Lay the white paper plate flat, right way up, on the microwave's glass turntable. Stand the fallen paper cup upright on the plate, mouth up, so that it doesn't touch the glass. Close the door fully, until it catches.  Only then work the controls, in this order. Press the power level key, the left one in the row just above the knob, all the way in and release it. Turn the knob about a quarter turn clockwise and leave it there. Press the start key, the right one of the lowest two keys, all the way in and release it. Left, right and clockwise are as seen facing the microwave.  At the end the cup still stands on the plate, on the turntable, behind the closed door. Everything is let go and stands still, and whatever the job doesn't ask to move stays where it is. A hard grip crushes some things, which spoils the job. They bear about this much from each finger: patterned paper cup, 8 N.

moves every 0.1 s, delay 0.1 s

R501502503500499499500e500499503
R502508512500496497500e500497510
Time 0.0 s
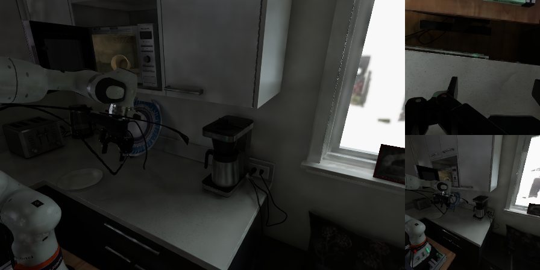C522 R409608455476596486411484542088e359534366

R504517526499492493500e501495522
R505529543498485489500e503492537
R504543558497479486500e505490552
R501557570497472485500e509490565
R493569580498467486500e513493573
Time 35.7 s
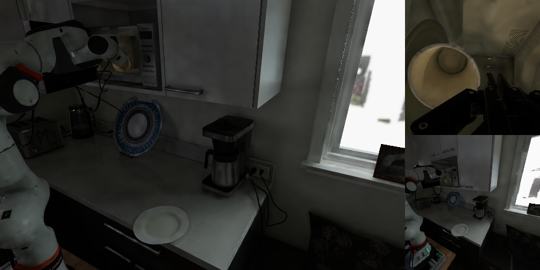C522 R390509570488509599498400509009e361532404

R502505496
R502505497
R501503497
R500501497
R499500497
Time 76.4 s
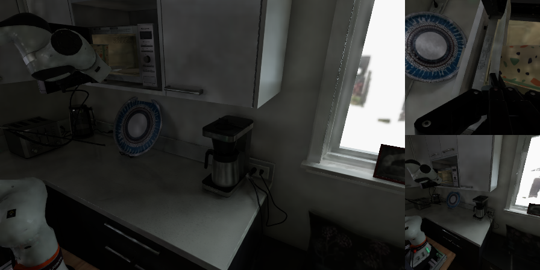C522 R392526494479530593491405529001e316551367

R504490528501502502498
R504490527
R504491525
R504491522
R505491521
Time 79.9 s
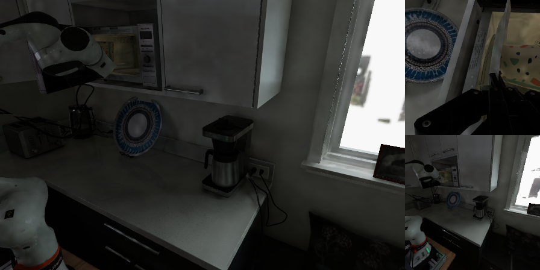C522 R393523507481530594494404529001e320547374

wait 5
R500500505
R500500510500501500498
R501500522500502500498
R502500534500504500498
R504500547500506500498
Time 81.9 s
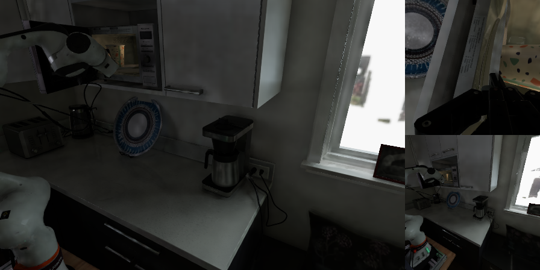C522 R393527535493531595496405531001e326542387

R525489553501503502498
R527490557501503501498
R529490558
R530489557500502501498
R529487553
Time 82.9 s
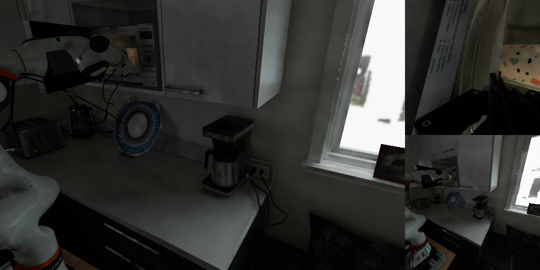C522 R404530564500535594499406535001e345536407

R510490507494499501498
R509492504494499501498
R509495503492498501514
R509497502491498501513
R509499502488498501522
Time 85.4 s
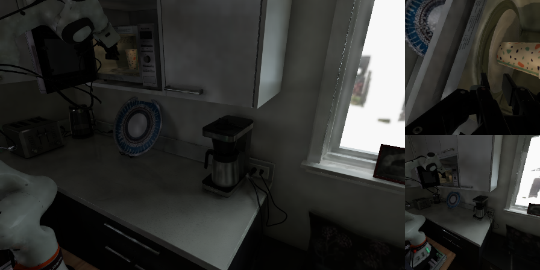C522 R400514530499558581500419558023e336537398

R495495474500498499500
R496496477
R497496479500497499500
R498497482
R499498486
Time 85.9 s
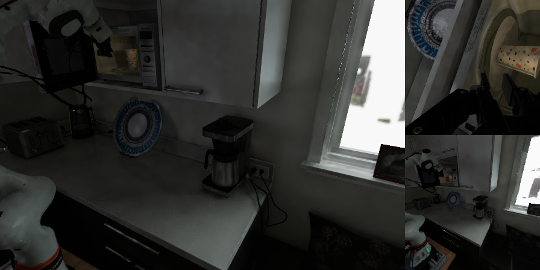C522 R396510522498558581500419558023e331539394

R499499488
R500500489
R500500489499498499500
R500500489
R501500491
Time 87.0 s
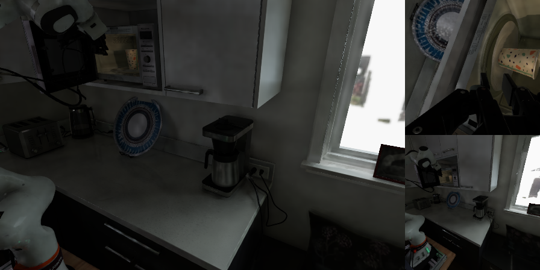C522 R394508516498559581499419559023e330540392

R503502498
R502501499
hold
hold
hold
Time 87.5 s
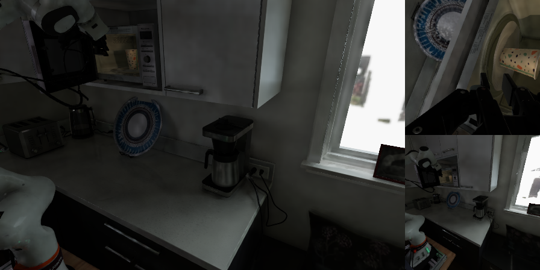C522 R395509516497559581498419559023e330540392

hold
R497498496500500500476
R493496492499500500476
R484491482498501499477
R476486473498502499492
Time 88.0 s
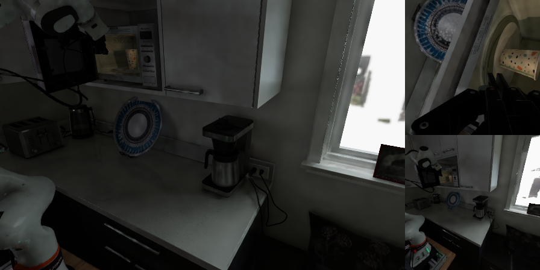C522 R394509515496560580498420559004e329540392

R477486476498503499500
R473485472498504500500
R472485471497505501500
R470485467497505502500
R470486464497506502500
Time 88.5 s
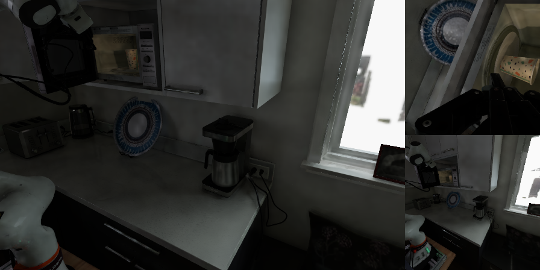C522 R385504505498561579496421561000e323543389

R470488462497506501500
R471491461496506501500
R481495472496506501500
R483497471497506501500
R482498470497507501500
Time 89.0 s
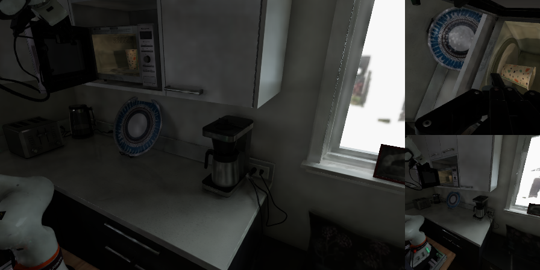C522 R374500493498561579498421561000e318547385

R479499464497507501500
R485500472497507501500
R483500470497507501500
R482501468497507501500
R479501464497507501500
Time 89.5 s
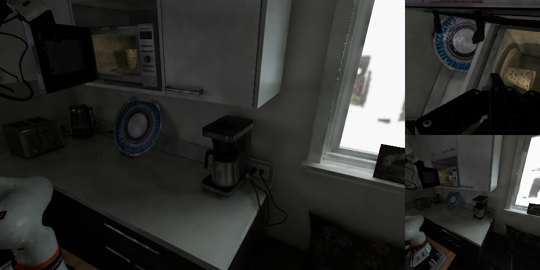C522 R364498482500562578499422562000e313552380

R486501472497507501500
R482500474498508501500
R477500476497509501500
R473500475497510501500
R467499480497512501500
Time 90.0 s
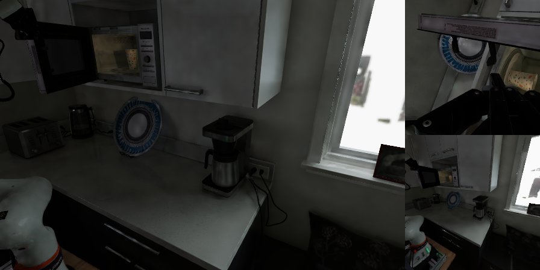C522 R354498472502563578501422563000e309556376

R463497486498513501500
R465497492498514500500
R466498501498514500500
R466498509498515500500
R472498513498515500500
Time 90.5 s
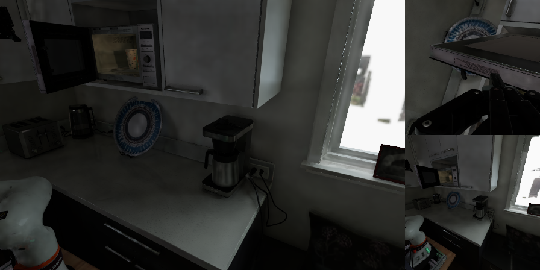C522 R336497468508563577506422563000e304561375

R482497524498516500500
R492496532499515500500
R501495532499514500500
R509493532500511500500
R512490530501509500500
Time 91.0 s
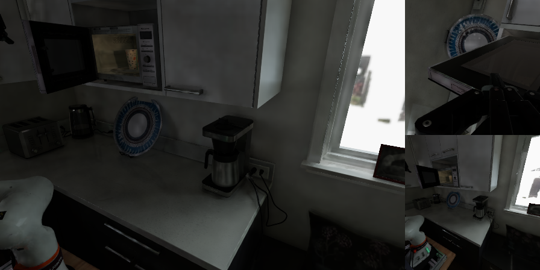C522 R326499475515565575511424564000e302563380

R513488527501507501500
R511487524501506502500
R510486521502505503500
R509485518502504503500
R508485516502503503500
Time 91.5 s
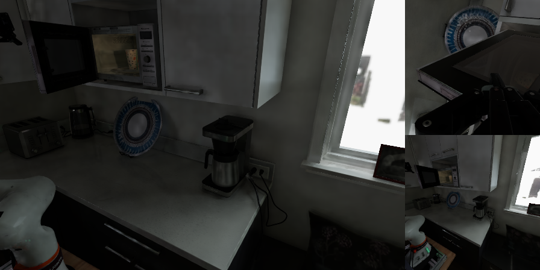C522 R328500483521565573514424564000e302563385

R507486516502503503500
R507486517502503503500
R507486518502503503500
R507486516502503503500
R507486513502503502500
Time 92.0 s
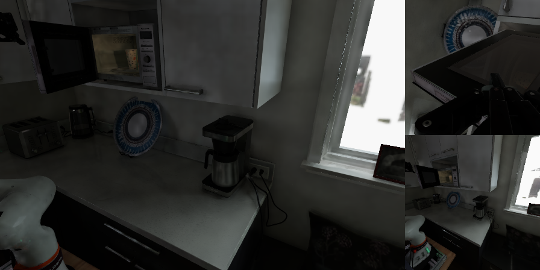C522 R329500486521565573514424564000e303562387

R506486511502503502500
R505486509502503503500
R505486508502503503500
R506487508502503503500
R506488507502502502500
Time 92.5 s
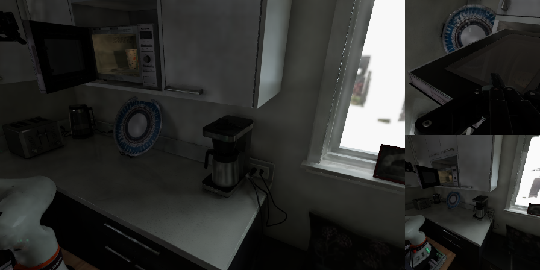C522 R329499487521565573515424563000e303561388

R505492505
R503496502
hold
hold
R499502498
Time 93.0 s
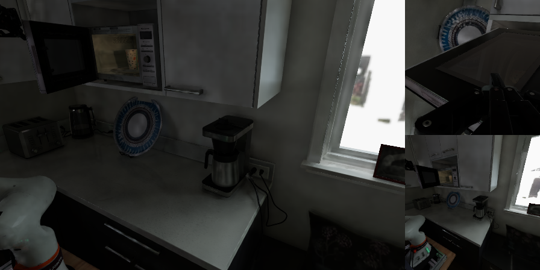C522 R330496490520564574518423562000e306558389

R500503498
R501503498
R501503498
R501503498
R501503498
R501503498
R501503498
R500503499
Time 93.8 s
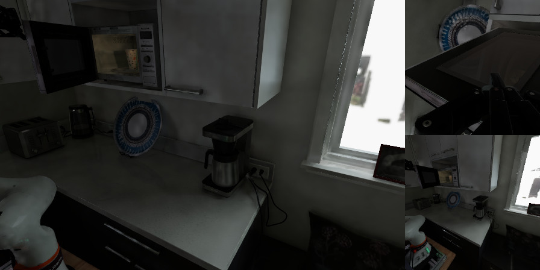C522 R330496489521564574517423562000e306558389

R500503499
R500503499
R501502499
R501502500
R502502500
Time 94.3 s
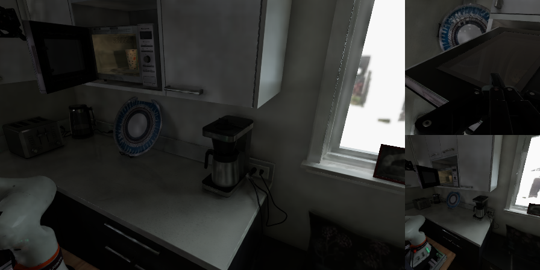C522 R330496489522564573517423562000e305559389

R501501500
hold
hold
R505499501
R511498503
R521498504
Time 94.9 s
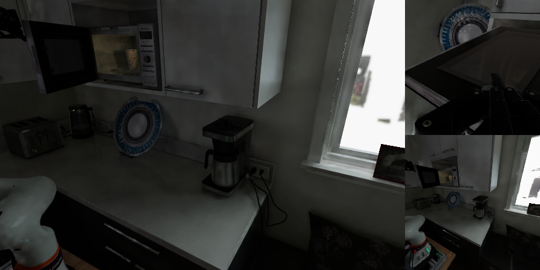C522 R331497489522564573518424562000e305559389

R528498506
R538497504
R546496502
R553494501
R556493502499499499500
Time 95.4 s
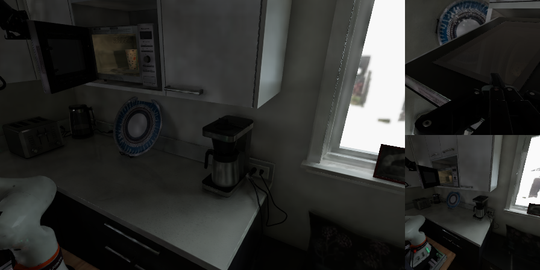C522 R341498490522564574519423561000e306559389

R552492503
R552492506
R551491507
R550491508
R551491511499499499500
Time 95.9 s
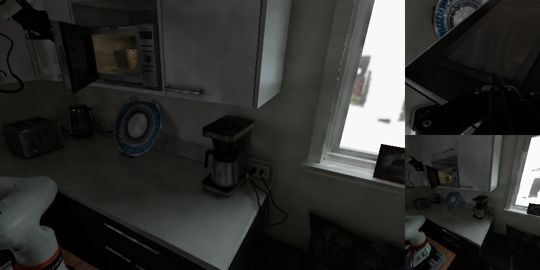C522 R359497491522564573520423561000e308555391

R552491514
R550491516
R550492520
R549492522
R548491523
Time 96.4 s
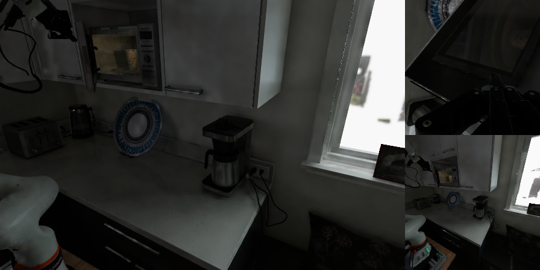C522 R376497495523564573521423560000e314551395

R547490525499498498500
R546488528
R544487528
R543485531498498499500
R542484532
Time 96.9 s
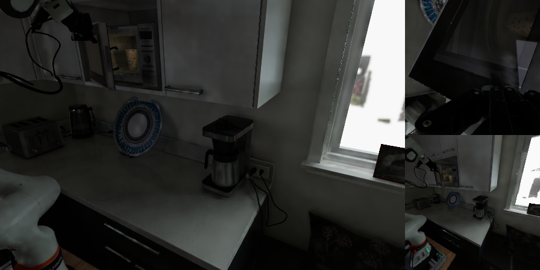C522 R392498503524564573521423560000e320546400

R540482533499497499500
R540481534500497499500
R539480535500497499500
R531480529500497499500
R527479527500497500500
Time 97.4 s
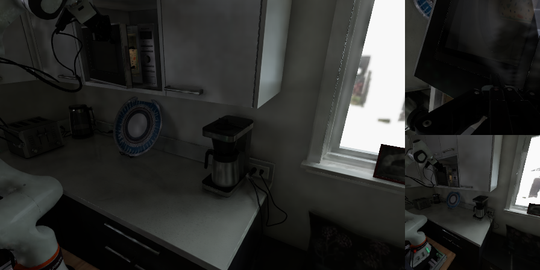C522 R406499514526565572522424561000e331541406

R524478525501497500500
R521477524502497500500
R520477524502498501500
R519476523502498502500
R518475522503498502500
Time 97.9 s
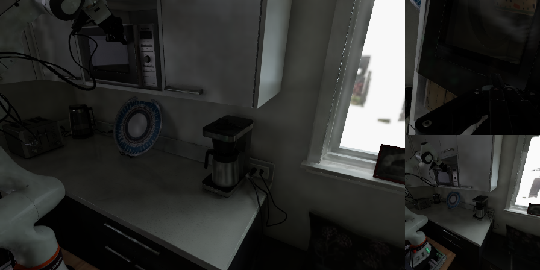C522 R414500523527566571520425563000e340539411

R515473518504497502500
R514473517505497502500
R511473512506497502500
R509473508506498502500
R509473508508498502500
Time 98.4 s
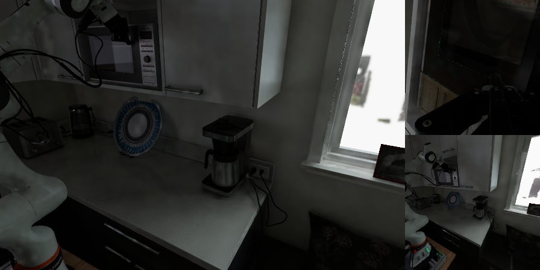C522 R418500528526569568520428566000e348537415

R509473508508498501500
R506473503511498500500
R503473498514498499500
R498474487520498497500
R494478477525498494500
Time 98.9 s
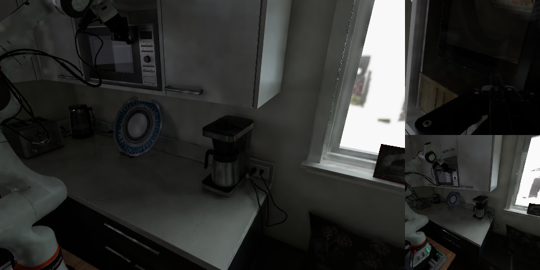C522 R418499528526568568521427565000e349537414

R500500500500500500500
R500500500
R501496498
R500494497
R501492497
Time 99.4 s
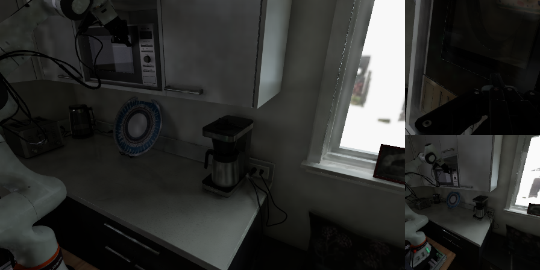C522 R417502529526569567521428566000e347537414

R500490498
R500489498
R500489498
R497488492
R494488487
R489489479
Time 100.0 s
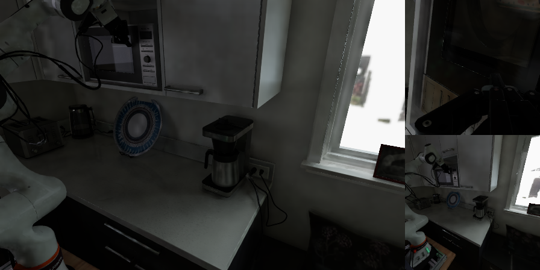C522 R417502528527569568521427565000e346537413

R483491475
R487496476506498498500
R492500478511498496500
R501505483516499494500
R508509486519501493500
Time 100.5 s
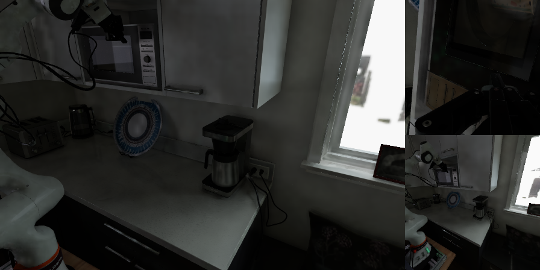C522 R415498521527564572520423561000e340538409

R510513488520501493500
R511514489520501493500
R510514489520501493500
R509513490519501493500
R507512491519500493500
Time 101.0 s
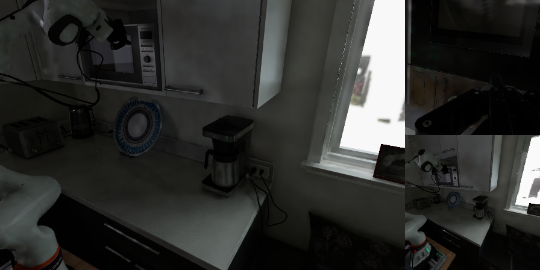C522 R421500517533540585514409538000e324544403

R505511493519500493500
R504510494519499493500
R504510495519498493500
R503509500517498494500
R502508506515497495500
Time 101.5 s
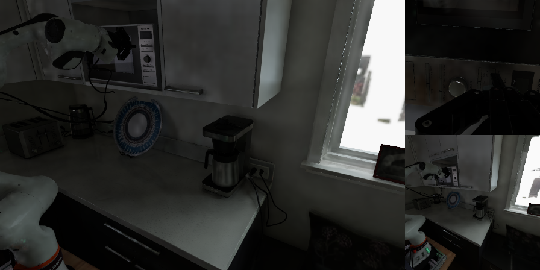C522 R428503512539510591504401509000e316549396

R499504513509497497500
R496501519505496498500
R495497524502496499500
R494495525501495499500
R496495526501495499500
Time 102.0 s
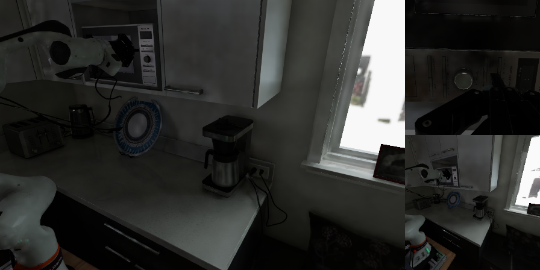C522 R430506510541500591501400499000e316549394

R498494528501495499500
R500493527501495499500
R500492525501495499500
R499490524501495499500
R498488523501495499500
